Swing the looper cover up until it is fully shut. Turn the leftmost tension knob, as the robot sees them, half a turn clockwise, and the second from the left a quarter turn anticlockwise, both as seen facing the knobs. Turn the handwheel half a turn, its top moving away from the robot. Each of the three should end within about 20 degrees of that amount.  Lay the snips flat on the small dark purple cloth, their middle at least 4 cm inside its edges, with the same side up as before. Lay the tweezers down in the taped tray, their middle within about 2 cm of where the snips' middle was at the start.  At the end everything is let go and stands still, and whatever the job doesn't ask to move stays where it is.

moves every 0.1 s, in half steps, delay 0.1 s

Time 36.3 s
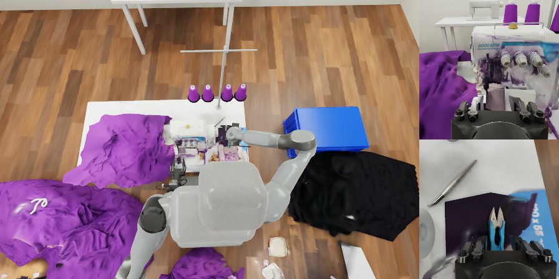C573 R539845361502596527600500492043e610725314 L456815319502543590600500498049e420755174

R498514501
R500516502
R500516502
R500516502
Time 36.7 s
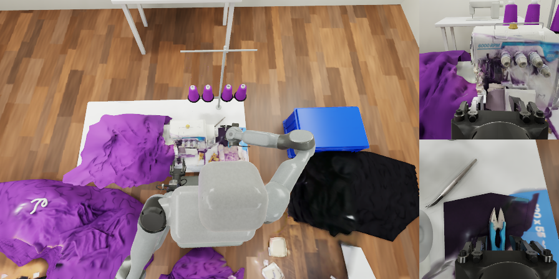C573 R539848362502596527600500492043e609726314 L456815319502543590600500498049e420755174

R498512500
R499508498498502500460
R499506498498502500460
R500504498500500500468
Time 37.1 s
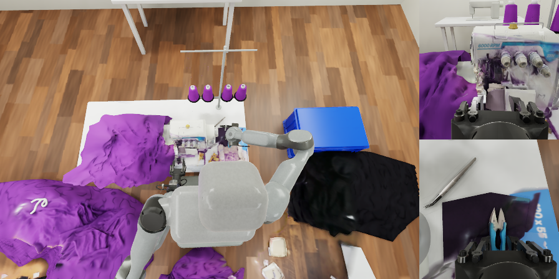C573 R539849362502596526600500491018e608727315 L456815319502543590600500498049e420755174

R499502498500500500482
R499502496500500500482
R501502496498502500482
R499502498
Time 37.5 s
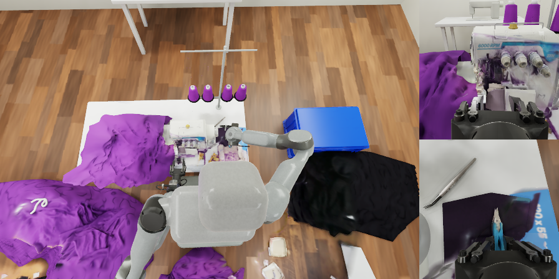C573 R539849362502596526600500491018e608727315 L456815319502543590600500498049e420755174

hold
hold
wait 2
R500490500
R500476502
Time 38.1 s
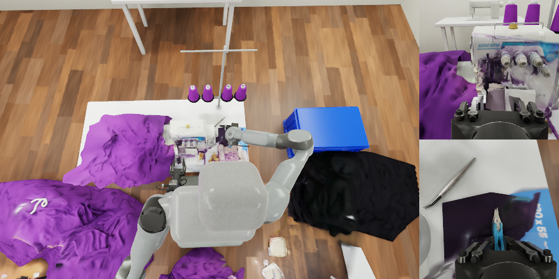C573 R539848362503597526600500491018e608727315 L456815319502543590600500498049e420755174

R493474519502506500490
R486478540504510501490
R483484541502508500490
R488488530
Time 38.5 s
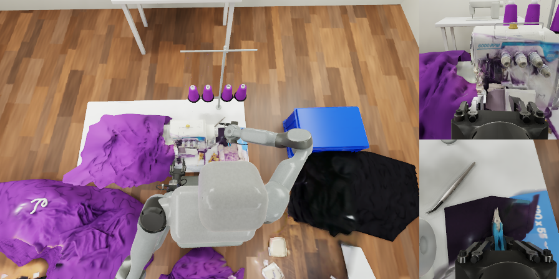C573 R537846365504597525599500486018e606727316 L456815319502543590600500498049e420755174

R492494525502504500490
R495500521502506500490
R493502519
R495504513
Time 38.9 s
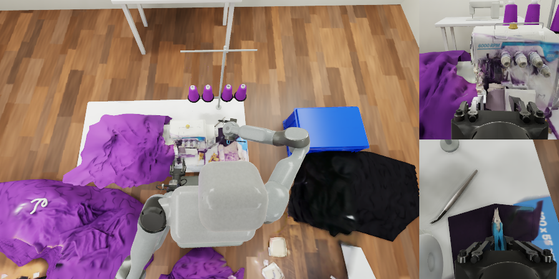C573 R536846368504597525599500484018e604727318 L456815319502543590600500498049e420755174

R495502511502504500490
R498502510
R499506506
R499508506
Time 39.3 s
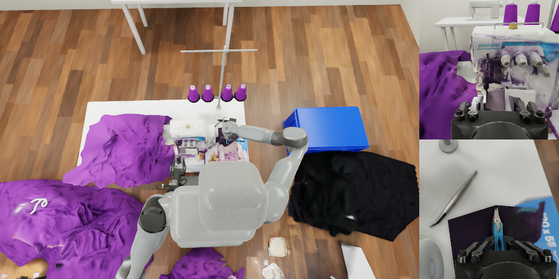C573 R535848369505597525598500482018e603728318 L456815319502543590600500498049e420755174

R499504506
R500498506
R501498504
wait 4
R501498502500500500522
R501498502500500500522
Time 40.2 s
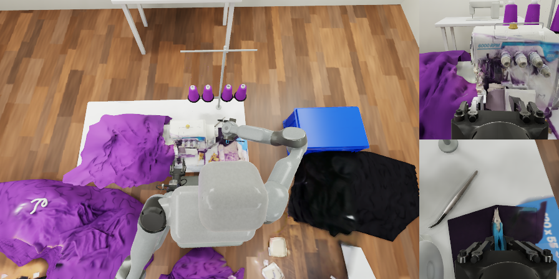C573 R535849370505597526598500482027e602729318 L456815319502543590600500498049e420755174

R500498502500500500519
R500498500500500500506
hold
hold
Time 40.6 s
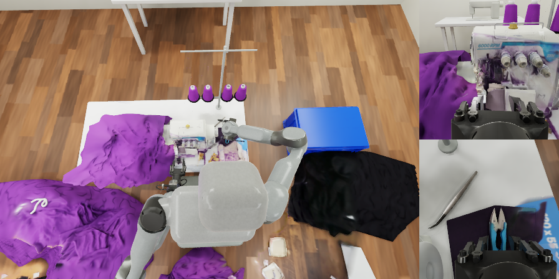C573 R535849370505596526598500482039e602728318 L456815319502543590600500498049e420755174

hold
R500474500
R500450502500502500500
R492442523500518502484
R486450538497532503484
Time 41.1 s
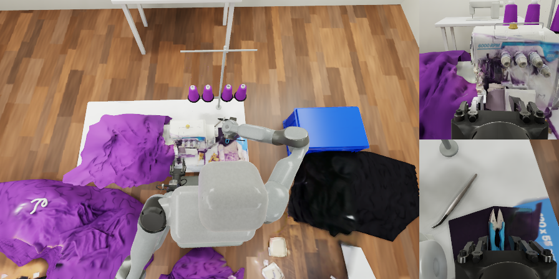C573 R536842370506597524597500477035e602727319 L456815319502543590600500498049e420755174

R474472553499536504489
R468488560500536502500e450540518
R460502552496536501500e438554517
R449510541495536505500
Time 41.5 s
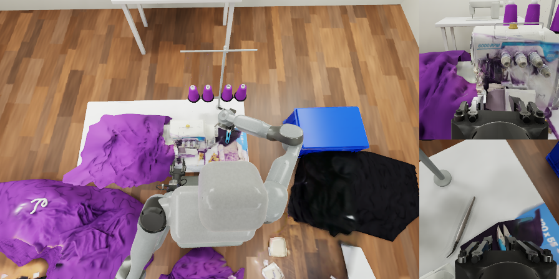C573 R532837381511597520588500452024e595729322 L456815319502543590600500498049e420755174

R462508521497520503500
R467506518498518501500
R470508519498522501500e456538503
R466506522497520503500e454542501
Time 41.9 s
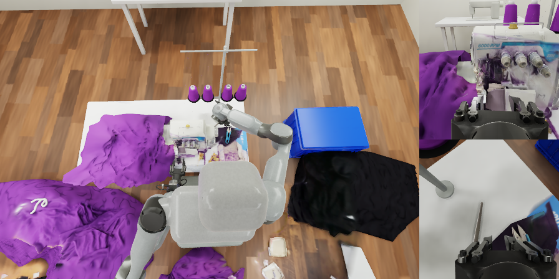C573 R525838387513598517578500437024e585735324 L456815319502543590600500498049e420755174

R471508507497514503500
R480506507498512501500
R482506508498510501500
R482504508498510501500e474522498
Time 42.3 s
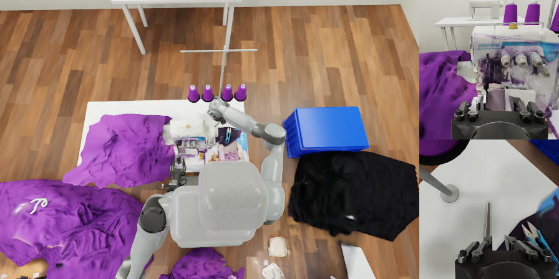C573 R521839389513598514573500431024e579739325 L456815319502543590600500498049e420755174

R484504504498510501500e476524496
R483508502498508501500
R487506503500508500500
R486504505500508500500
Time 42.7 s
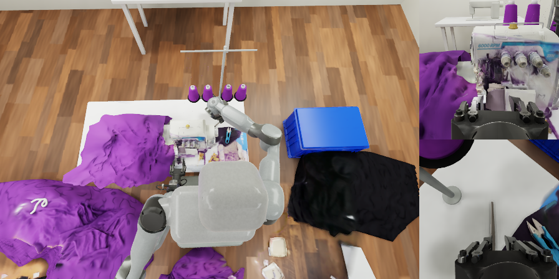C573 R519839391514598513568500427024e575741325 L456815319502543590600500498049e420755174

R487504503498506501500
R492504500
R496504499
R499502498
